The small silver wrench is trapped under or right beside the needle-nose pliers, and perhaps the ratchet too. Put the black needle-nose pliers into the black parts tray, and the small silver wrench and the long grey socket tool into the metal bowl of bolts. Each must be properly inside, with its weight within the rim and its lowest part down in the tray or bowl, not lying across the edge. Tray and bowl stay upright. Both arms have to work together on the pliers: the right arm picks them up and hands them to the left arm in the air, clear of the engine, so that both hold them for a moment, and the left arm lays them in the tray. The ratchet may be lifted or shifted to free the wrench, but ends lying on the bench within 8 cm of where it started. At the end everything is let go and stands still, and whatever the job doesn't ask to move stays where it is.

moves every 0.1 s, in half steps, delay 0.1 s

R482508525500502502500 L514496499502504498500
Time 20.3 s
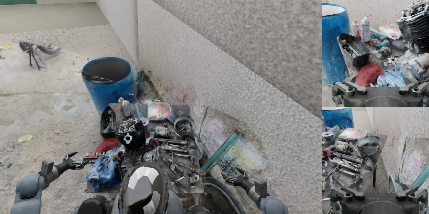C548 R609737332476560576596501530104e593708194 L388737351539556574589497455104e380707210

R463518549 L526494496504510496500
R431526579498502504495e555488539 L546490495505516492495e492462497
R418532596496504506495e572482557 L556488494507520491495e488454497
R404542596494502504493 L565490490505524492493
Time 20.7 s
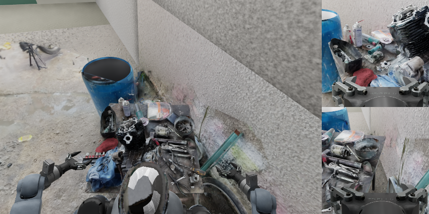C548 R600742347478560577597504525100e601708202 L395735350548550572584495446100e379704210

R408538598496502504495 L575486489507526488500
R404538594494500504493e594470612 L578484491509526487494
R402542589492498501495e601432636 L576482493509528487500e481496519
R394556563482492493491 L578480493509528487494e475496524
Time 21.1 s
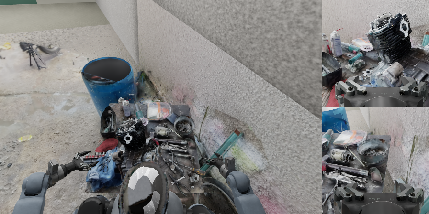C548 R582750367478563575597508522093e618702225 L411731348566541563572492431093e376703213

R387562544475488490493 L574484491509528489500
R399558495469478482491 L575484489509528489494
R417558449462470474494 L576482491509528489500
R436546414462466474494 L577482489507528489494
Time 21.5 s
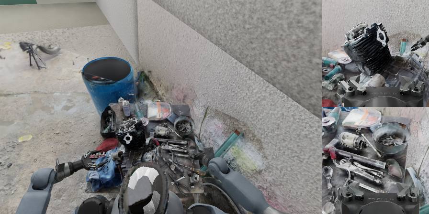C548 R562762368478580556594503533083e630681255 L426728346580531551556492417087e371703220

R451536393462464472500 L577482489507528491500
R462530382464466474495 L577482489508528493494
R478524379466464470500 L577482489508526493495
R478524375464466470495e433358605 L567484488506524496494
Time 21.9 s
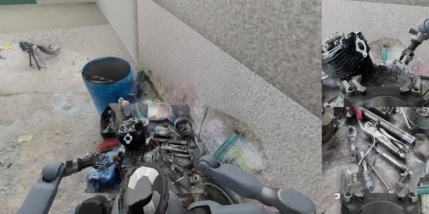C548 R553769345484595527583498556077e625659275 L441724344590525536538495408081e365703229

R472528372462464472500e416376624 L559486490506522498500
R477546387468468476500 L546488493504516498500
R480562403475474480500 L534492494502510500500
R486566439483486489500e427492617 L516496497
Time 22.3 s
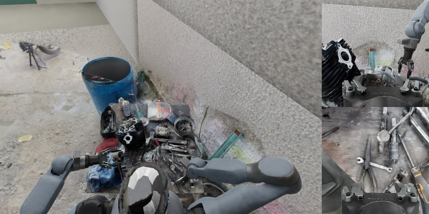C548 R548778324499600503569498573074e611642297 L450722343594523526528497404077e361702236

R492564470492494497500e436502594 L506498500
R505540492
R504514496
hold
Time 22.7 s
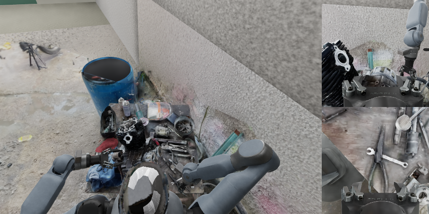C548 R547786320500600499567500574074e602643312 L451722343594523525527497404077e360702237

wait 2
R498518502500498500500
R498536502
R498542500500496500500e459512551
R498540500e453508553
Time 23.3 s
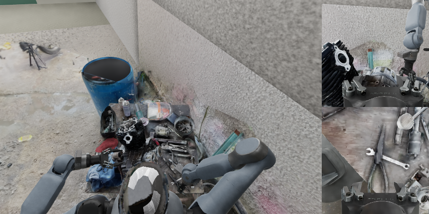C548 R546792320500600500566500575074e600645316 L451722343594523525527497404077e360702237

R504532498
R504524498
R502512500500500500460
R502506500500500500460e479494513
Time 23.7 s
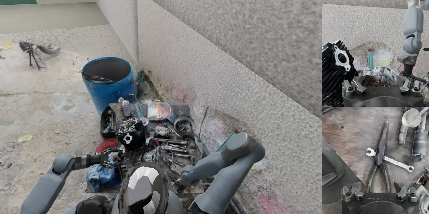C548 R546797320500600500565500576057e595647322 L451722343594523525527497404077e360702237

R502502500500500500460e481492511
R502502500500500498460
R502502500500500498460
R502500500500500500460
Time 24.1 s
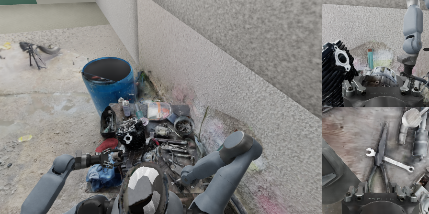C548 R546797320500600500565500576050e593646324 L451722343594523525527497404077e360702237

hold
hold
hold
R502482500 L518496497502506500500
R502464500 L538492492502514502500
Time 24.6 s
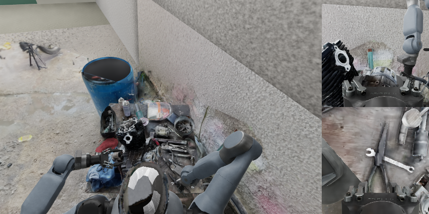C548 R547796320501600500565500576050e593643321 L452722343594523524526497403077e359701240

R498434500 L565484486504522506493
R498416498e488410435 L583480483507528510493
R496404502502494504490e482398415 L595478478505530514490
R500402504504488504490 L595480478505530520494
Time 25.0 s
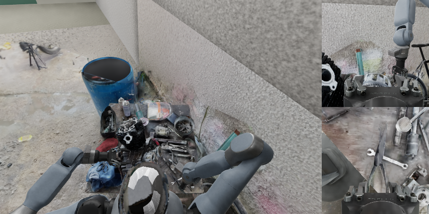C548 R546781320499600499564501577050e593630308 L467718340595529508508501400069e355695256

R500400506508486505490 L591480476506528526492
R498400506509484509490e491422362 L585480476504526532495
R494402506509482509490e477430361 L577482477504522536493
R497402512509480507490 L569484479506520536500
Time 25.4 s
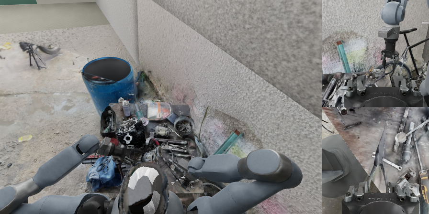C548 R546761321493600503555501584050e592615284 L485715337587549493490502401061e354682283

R487404511507478510490 L563486480504518538494
R477404518509478509490e471472388 L559488484504516538500
R469406522509474509490e454470409 L561492486506516538495
R467408522509472507490 L565496486504514538500e603362598
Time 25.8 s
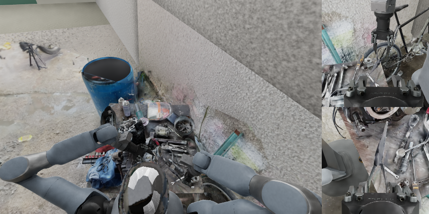C548 R540739322484599504537502593050e588609260 L500713332566573483476499403054e368658310

R461414523509472509490 L565504486504512534495e613362577
R457422523507470510490 L560516492506510532500
R465442518505478508490e479490481 L548530491503506520500
R473456518504484506490e475488488 L538538492503504508500e565448518
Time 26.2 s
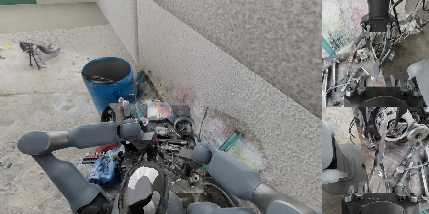C548 R533727325477597503520501598050e586608253 L511715329551584482471497404051e385640322

R489478509502492502490 L525540490e544460505
R496492506 L517536491
L508520493
L502508494e510490497
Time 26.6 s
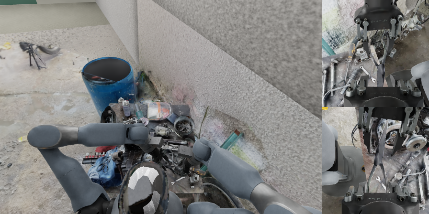C548 R532724326476597503517501598050e583607253 L515722328550585482470497405050e393634325

Le506490494
hold
hold
hold
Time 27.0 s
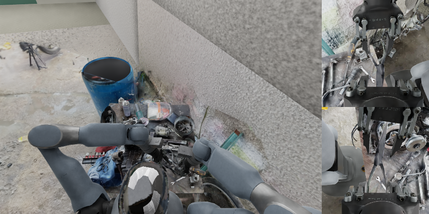C548 R532724326476597504517501599050e583607252 L515722328550585482470497405050e394633324

L500500496498500500479
L500500496500500500479
L500500498500500500460e517466479
L500500500500500500466e524454470
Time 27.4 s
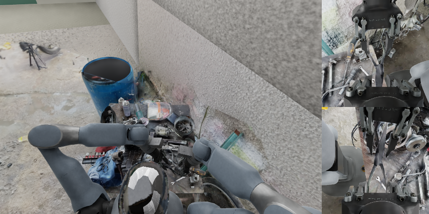C548 R532724326476597504517501599050e583607252 L515722327550584481470496405021e394632324

L496502502500500502479
L498502502500498502482
L498502502500498500482
L498502502500500500482
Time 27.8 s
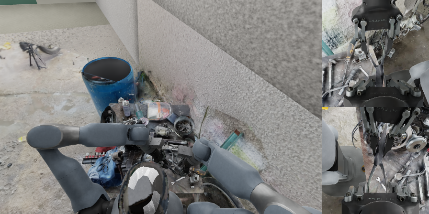C548 R531724326476597504516500599050e583607252 L515722327550585481470496405019e396628321

hold
hold
hold
R502500498500500498527
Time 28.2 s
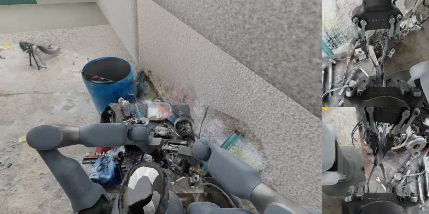C548 R531724326476597504517500599050e583607252 L515722327550585481470496405019e397627321

R502500500500500498527
R500500500500500500524
R498500500500500502508 L506494496
L506494498
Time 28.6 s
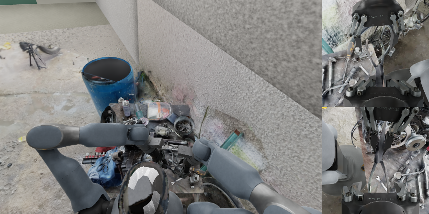C548 R532724326477597504517500599075e583607252 L514723328549585481470496405018e397627321

L504496498
hold
hold
R516508501500498500500 L470494506
R534516502 L441488510
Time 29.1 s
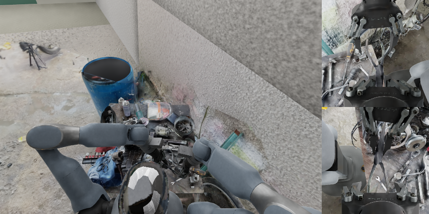C548 R533725326477597504516500599076e584607253 L512722328549585481469496405018e393627317

R542534503500492496494 L405480516500494502490e427502421
R543550507502484494494 L381478516498490504490e419504399
R523570509499474490485 L371476516498482506490
R505582510499466488488 L370478510497476508490
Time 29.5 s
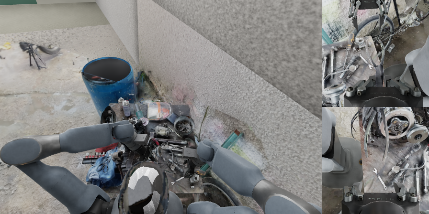C548 R541734329481598503505498600067e587609261 L489718331548586484476495403018e379631302

R497586508499462486481e502510618 L372480506495474510490
R497584508499462486487e498516618 L372480508495472510490e445536391
R495584510499462486481 L372480508497472510490e457532391
R497586512501462486487 L371478512499472510490
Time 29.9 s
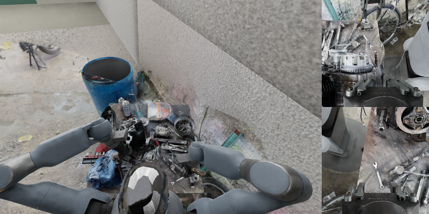C548 R540751332491600500476498597046e585611284 L462714332543590489495490401018e366639281

R497588508501468488484 L375476512497472508490
R496588504499474490490 L373476512497470510490e504498404
R500576502497482492491e488546593 L371480518497468510490e520478408
R500564502498490494495e499548574 L367482523497466510490
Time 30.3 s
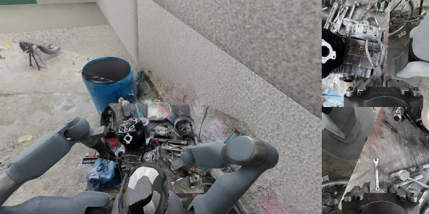C548 R540769333499600500457500590030e579617305 L436710334537593494516488402018e364641263

R496560504500494498500 L370490535499462510490
R498560502 L373496544501460510490e536458462
R502558500500498498500 L382510560501458508490e535452486
R502558500 L387520574503454508490
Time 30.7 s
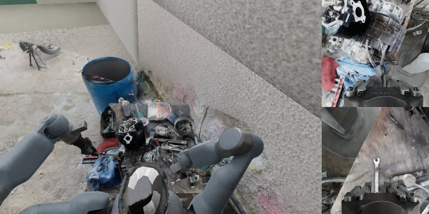C548 R539782334500600501455499589028e579627318 L408710345530595505547490412018e369635256

R502552498e507550542 L405536586504452504490
R504544498e512546533 L422542599508452501490e511474545
R498524500 L445554606508452499490e532446564
R500508502 L449560608508452503490
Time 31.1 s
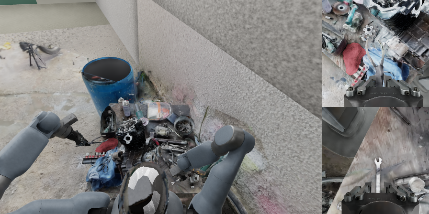C548 R540789333500600500454500589028e579633324 L396717364526594520571495430018e371631263

R500500504 L467568606508456501490
L481568609510458499490e510490588
L493572609512462499490e500508588
L499572606512464499490
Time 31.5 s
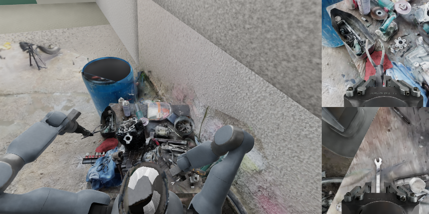C548 R539789334500600500454500589028e579634325 L391731388517592536590500456018e374628280

L509572608512464497490
L511574610514464497490e515518603
L511574610514464497490e533510612
L507574606512466499490
